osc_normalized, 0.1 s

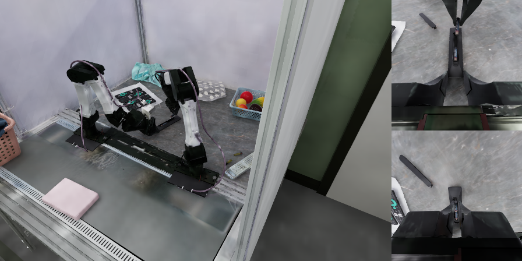R 308 -30 61, 44 -10 -89, -40 -91 -9, 9. L 177 27 20, 87 -32 -38, -35 -94 -1, 44. Camera -712 -644 902, 70 33 -64, 43 -90 0

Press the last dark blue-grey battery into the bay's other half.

[-0.005, 0.005, -0.017, -0.006, 0.008, 0.005, 1.00, 0.000, 0.000, 0.000, 0.000, 0.000, 0.000, 1.00]
